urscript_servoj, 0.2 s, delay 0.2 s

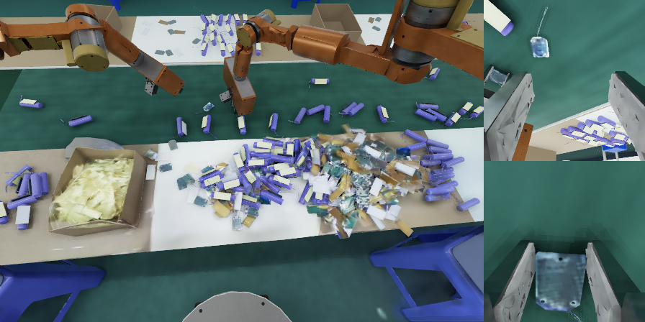R joints 18 88 -1 -29 88 68 -61, 837 -55 9, 12 7 -99, 96 26 13, 24. L joints -26 57 3 -89 -72 56 144, 817 126 135, 35 -33 -88, 69 72 1, 36. Base. Head -6 62. Camera 296 -5 624, 47 -8 -88, -9 -99 4
servoj([0.3171, 1.5336, -0.0238, -0.4991, 1.5390, 1.1895, -1.0719]) # right
rq_move(184) # right
servoj([-0.4560, 0.9939, 0.0552, -1.5615, -1.2544, 0.9820, 2.5154]) # left
rq_move(147) # left
set_base([0.000, 0.000, 0.0000])
set_head([-0.1059, 1.0804])

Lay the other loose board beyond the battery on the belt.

servoj([0.3155, 1.5352, -0.0204, -0.4944, 1.5345, 1.1828, -1.0866]) # right
rq_move(135) # right
rq_move(148) # left
set_base([0.000, 0.000, -0.0001])
set_head([-0.1038, 1.0785])
